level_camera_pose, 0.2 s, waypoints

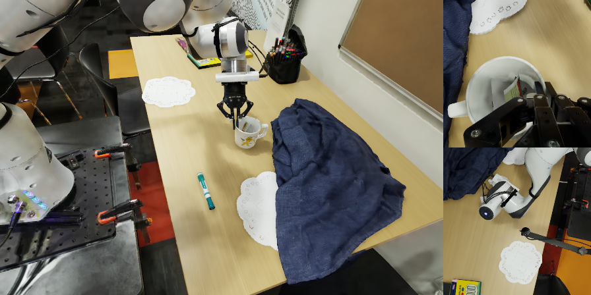R 96 568 654, 11 81 -58, -99 14 1, 8. Camera 650, 6 72 69, 100 -8 0
R524642413511581442401514501008

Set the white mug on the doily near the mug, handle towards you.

R524641413510581442401514501000
